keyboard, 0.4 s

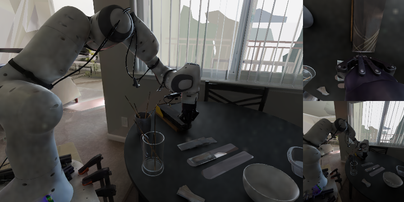R 202 507 835, 1 100 1, 89 -2 45, 0. Camera 562, 0 39 92, 100 -1 0

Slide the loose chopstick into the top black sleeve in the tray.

> x1
